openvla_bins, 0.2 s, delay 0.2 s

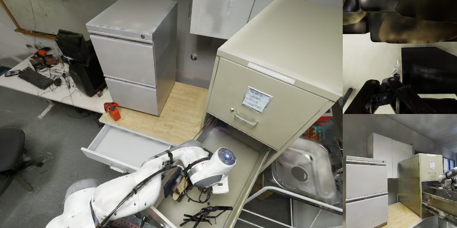R 179 352 893, -4 60 80, 64 -59 49, 62. Camera 1110, 0 -63 -77

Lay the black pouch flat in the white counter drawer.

128 128 128 128 128 129 38
